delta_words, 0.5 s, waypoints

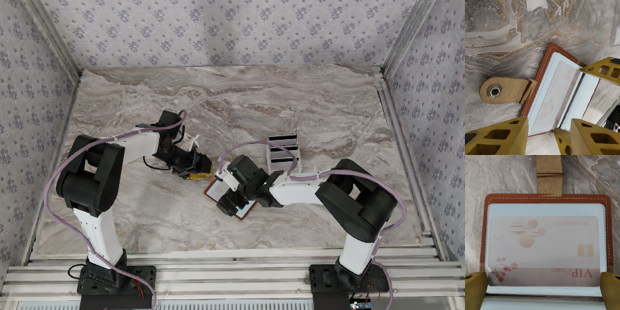R -8 954 416, -44 84 32, 59 0 80, 84. L -86 920 461, 70 71 -11, 70 -70 -8, 29. Camera 970, -1 87 50, 100 1 0

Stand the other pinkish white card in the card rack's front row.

R left 3 up 8 away 3 tipaway 1 tipleft 1 close 3 L right 1 away 2 tipaway 0 close 1
